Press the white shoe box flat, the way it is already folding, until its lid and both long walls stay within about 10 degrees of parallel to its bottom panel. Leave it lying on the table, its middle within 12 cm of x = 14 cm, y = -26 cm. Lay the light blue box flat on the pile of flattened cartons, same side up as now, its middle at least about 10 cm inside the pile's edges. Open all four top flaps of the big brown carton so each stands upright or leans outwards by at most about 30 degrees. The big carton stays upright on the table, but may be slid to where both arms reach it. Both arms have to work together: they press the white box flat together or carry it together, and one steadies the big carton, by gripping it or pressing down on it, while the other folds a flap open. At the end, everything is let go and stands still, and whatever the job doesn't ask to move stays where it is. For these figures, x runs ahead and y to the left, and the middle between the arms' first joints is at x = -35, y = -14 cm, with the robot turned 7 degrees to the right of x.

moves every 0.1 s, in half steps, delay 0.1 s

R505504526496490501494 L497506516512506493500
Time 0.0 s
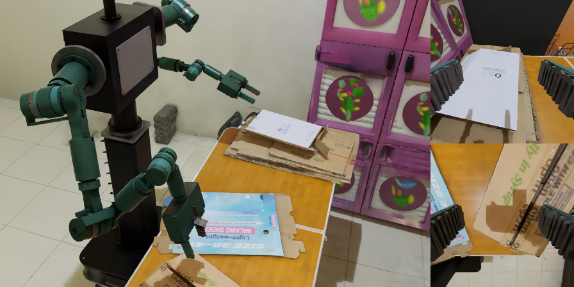C535 R486738462523597491465500406080e422715466 L548736684586539468466497406080e416712734

R514506555492482503493 L493518533524512489500
R521510590486470503483 L489524547533516486500
R527512614481460505486 L487526552539520484500
R529514626481454505480 L488528554539520484500e492464552
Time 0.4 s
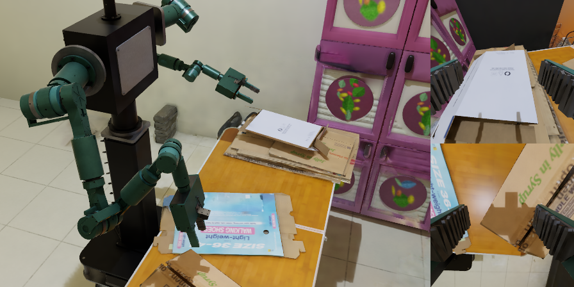C535 R488741476521597487482490402066e425715470 L547738691587536466458517411080e415707741

R529514626480454503484 L488526555539520484500
R522522624477450502478e534494545 L488526554539520484500
R517528626477446500484e526494542 L488526555538520482500
R503538612476442494482 L488526555538518482500
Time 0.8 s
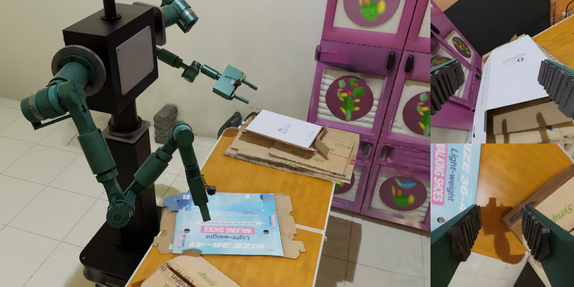C535 R493745502525595479519474405040e432715480 L544743702586534463450548428080e413701749

R493546603479438491488 L490526553536518482500
R484550583481442490488 L491528546536520482500
R474554569483444487491 L494534543539518484500
R470558556484444485491 L500536530538518482490
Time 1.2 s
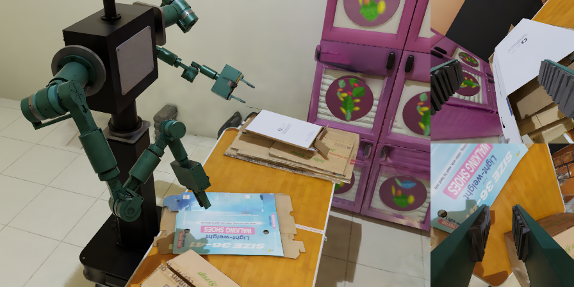C535 R491755523542589480554458427022e429717483 L542748712585533459450572453080e412699750

R464560547486442484494e459500447 L502542523536518482490
R460562542485442482493e462492437 L509548512536518482485
R460562542485442482494 L512552504536518482489
R459562539486444484495 L515554499536518482483
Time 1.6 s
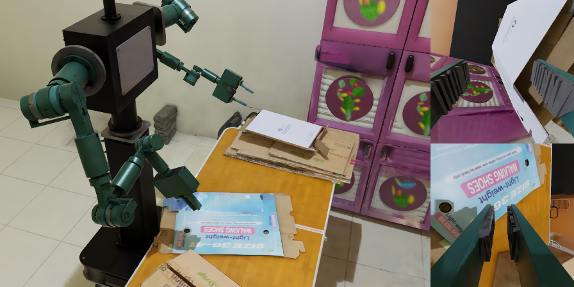C535 R483767533560580492572442462013e420717473 L543757716584533456457589484063e415704748

R459564539487444483500 L517558494536518482487
R457566539487442483500 L516552492532516484485
R457564539485442482500 L514544493527514486490
R464560537487450483491 L509524497512506493495
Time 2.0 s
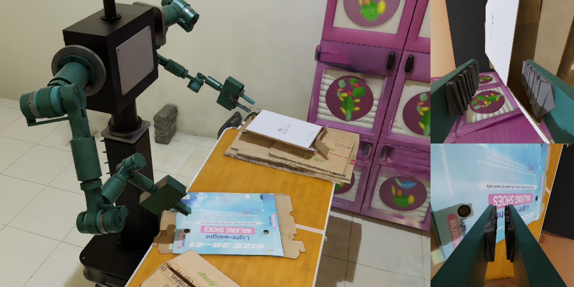C535 R473783543569570515570429506009e412716464 L547769715581534453470594516041e422712743

R467560531489456487492 L503508501
R482558520493474492500 L499504503
R494560507499492496500 L501504502
R501546502 L501504502
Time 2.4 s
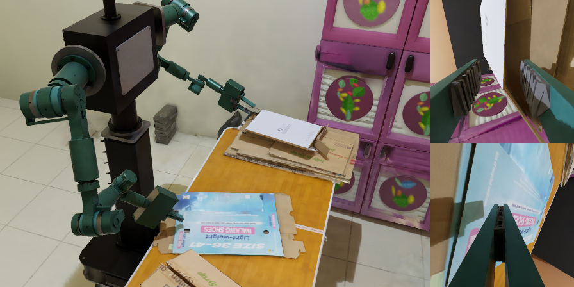C535 R468794546570567525563426524000e409716462 L547770715581534453471594517040e423713742

R501530504 L499504503
R497522503
R489518506
R476510511
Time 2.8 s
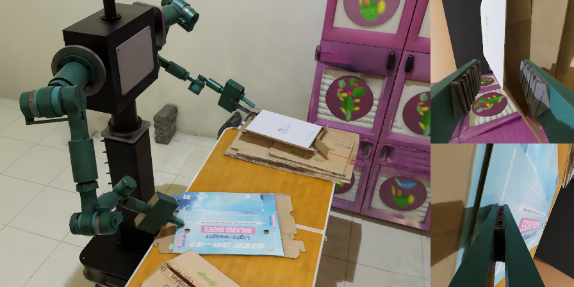C535 R469799547571566526561425523000e407718465 L547770714581534453471594517040e423713742

R462504514
R464480507
R476452498
R472448493502498499514
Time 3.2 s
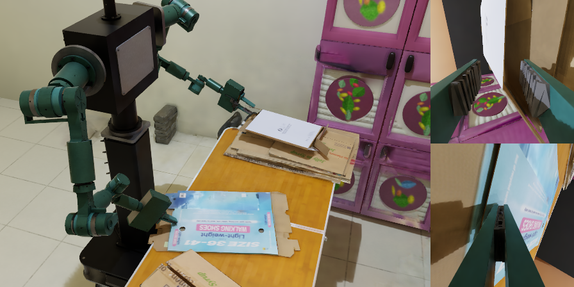C535 R461797549570567526563426523000e403718465 L547770714581534453471594517040e423713742

R462454490502496495507
R433480486506490487514
R405502486509484479511
R392512484511482477523
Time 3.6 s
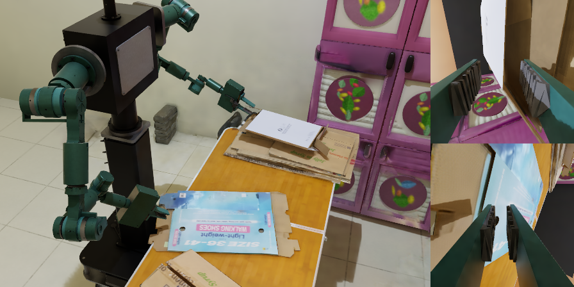C535 R451789547574559532555420523016e395716459 L547770714581534453471594517040e423713742

R391512487511482477516
R422528490508484480513
R453546494507488485505
R482552498505490485500
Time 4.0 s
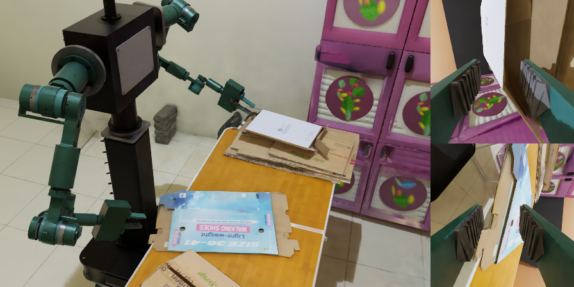C535 R431794543577545545540411522039e382715457 L547770714581534453471594517040e423713742

R497556503504492488500
R503532503502496495500
R504506505
hold
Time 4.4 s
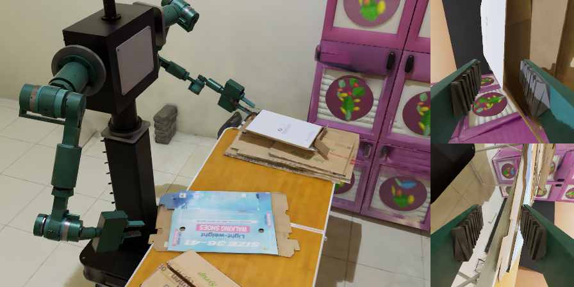C535 R429802544578539550533408520040e381719464 L547770714581534453471594517040e423713742

hold
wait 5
R521504516501500497500 L516508492
R543506529502500495500 L534514481
R554506537504500494500 L542516476
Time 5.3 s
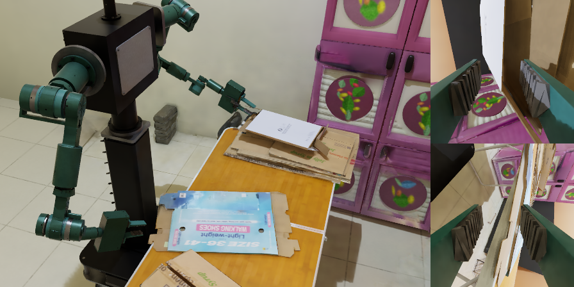C535 R432803545578538550532408521040e383720466 L549771713582534453470594516040e425714741

R558506542506500493500 L546518474
R557506539505500492481 L542518476500500500460
R550506537504500492481 L539516477500500500460
R527500522502500495478 L521508488500500500469
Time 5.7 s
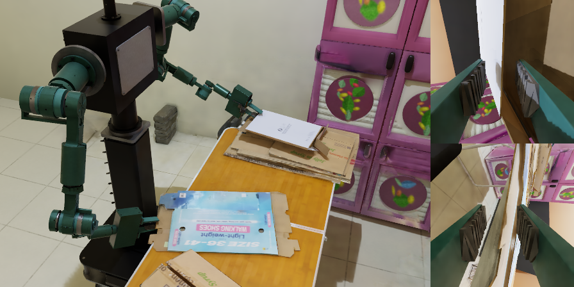C535 R443805554579532551527405517028e388724474 L558775708582534453470594516025e432719739

R509494507503500497486 L507500495500500500481
R500494500502500495483 L501502502500500500488
R498492501502500495485 L501502502500500500488
R498468501505500490489 L500482500493500486488
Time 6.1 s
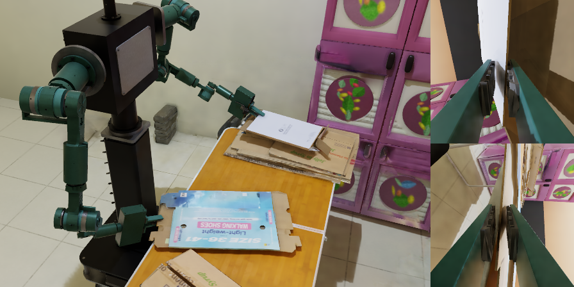C535 R447802556581527552523404514012e390725477 L560775706582533453471594516012e435721737

R498446501510500486490 L500464500484500469490
R500434500512500485491 L500442496479498465490
R502426499511500483493 L500426489477500468492
R511414494511500483496 L498430488483500478495
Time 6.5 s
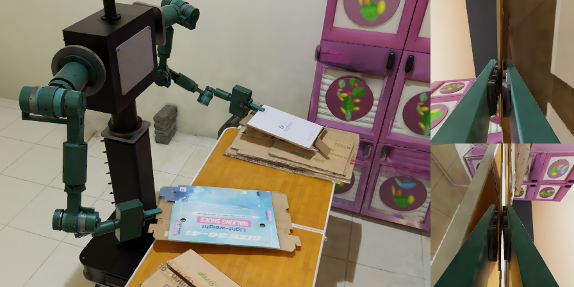C535 R447790556583514553512401508005e390724474 L560766707586511450491599506005e435724730

R519406493510500486500 L497440491493500486500
R524398491507500485500 L499462492495500491500
R526398490509500484500 L499490498
R524414491506500487498
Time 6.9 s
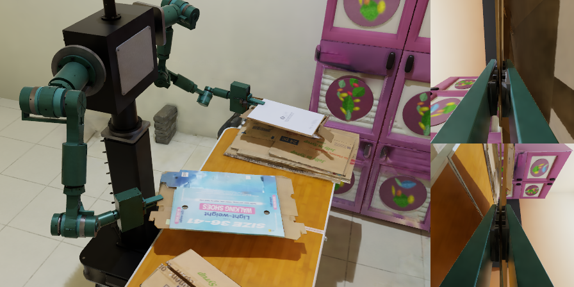C535 R450771554584502554503400500004e392720466 L560757705587500450500600500004e434724727

R521428492505500490498
R509466495502500493498
R501492497
hold
